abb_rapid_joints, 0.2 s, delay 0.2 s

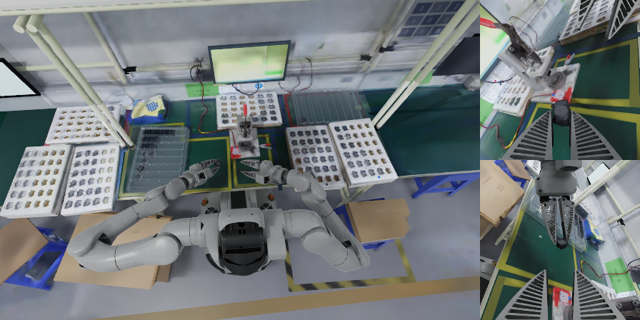R joints -121 -41 13 -152 -16 -6 53, 365 -39 187, 50 71 -49, 71 -1 70, 40. L joints 152 81 -37 -147 -23 23 -5, 413 103 140, 62 -55 -56, -77 -31 -56, 27. Camera -167 9 1290, 46 -3 -89, -8 -100 -1
T_ROB_R: MoveAbsJ [-121.1,-40.5,13.2,-152.0,-16.4,-5.8,53.2], vmax, fine, tool0;
T_ROB_R: g_MoveTo 39.8;
T_ROB_L: MoveAbsJ [151.9,81.2,-37.1,-147.0,-23.5,23.1,-5.2], vmax, fine, tool0;
T_ROB_L: g_MoveTo 26.7;

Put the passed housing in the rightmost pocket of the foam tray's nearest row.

T_ROB_R: MoveAbsJ [-113.4,-42.6,3.1,-149.0,-20.6,-9.2,51.0], vmax, fine, tool0;
T_ROB_R: g_MoveTo 41.5;
T_ROB_L: MoveAbsJ [110.8,88.0,2.3,-150.9,-11.6,23.2,-9.4], vmax, fine, tool0;
T_ROB_L: g_MoveTo 21.3;
